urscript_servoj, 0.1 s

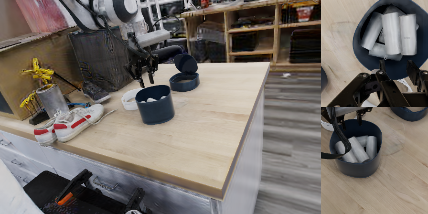R joints -2 19 9 -120 -6 136 -54, 572 64 130, -3 -3 -100, -89 45 1, 39. Camera -29 -405 423, 72 52 -47, 48 -85 -20
servoj([-0.0323, 0.3384, 0.1530, -2.0859, -0.1008, 2.3819, -0.9377])
rq_move(143)

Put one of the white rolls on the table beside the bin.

servoj([-0.0802, 0.2924, 0.1720, -2.1618, -0.0659, 2.4494, -1.0774])
rq_move(144)
